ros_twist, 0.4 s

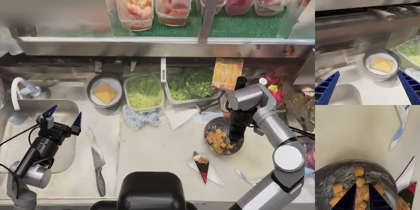R 351 -354 104, -30 -9 -95, -92 29 26, 23. L 442 317 217, 94 -26 -22, -27 -96 -2, 103. Camera 35 -32 1211, 40 -1 -92, 0 -100 1

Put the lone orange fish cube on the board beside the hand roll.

right_twist: {linear: {x: -0.002, y: -0.002, z: -0.033}, angular: {x: 0.00, y: -0.03, z: -0.02}}
right_gripper: {position: 0.023}
left_twist: {linear: {x: 0.000, y: 0.000, z: 0.000}, angular: {x: 0.00, y: 0.00, z: 0.00}}
left_gripper: {position: 0.103}
